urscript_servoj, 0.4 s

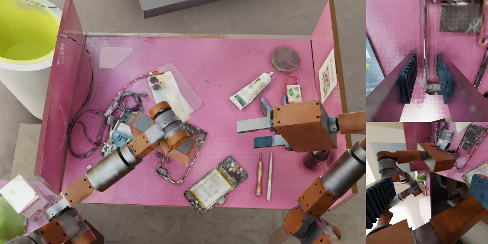R joints 138 -100 -58 -96 51 139 29, 418 -158 266, 4 88 -47, -3 -47 -88, 88. L joints -121 -110 141 -79 -13 113 -30, 455 36 19, 1 0 -100, -46 -89 0, 23. Camera 73 -18 1166, 38 1 -92, 2 -100 0
servoj([2.4030, -1.7377, -1.0079, -1.6791, 0.8954, 2.4209, 0.5056]) # right
rq_move(0) # right
servoj([-2.1161, -1.9206, 2.4583, -1.3824, -0.2353, 1.9749, -0.5305]) # left
rq_move(189) # left

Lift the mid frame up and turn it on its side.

servoj([-2.1155, -1.9144, 2.4686, -1.3780, -0.2389, 1.9635, -0.5416]) # left
rq_move(190) # left
